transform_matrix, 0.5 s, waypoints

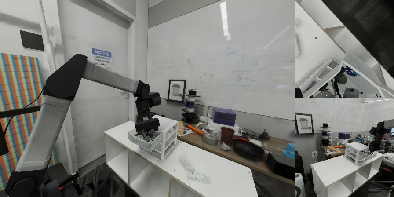R 417 -96 159, 11 -18 -98, -74 65 -20, 41. Camera 49 -395 444, 75 63 -19, 64 -77 2
matrix: -0.669 -0.735 0.107 0.417 -0.740 0.647 -0.184 -0.096 0.066 -0.202 -0.977 0.159; gripper: 0.041

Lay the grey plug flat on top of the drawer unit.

matrix: -0.665 -0.745 0.047 0.414 -0.741 0.650 -0.170 -0.095 0.096 -0.148 -0.984 0.134
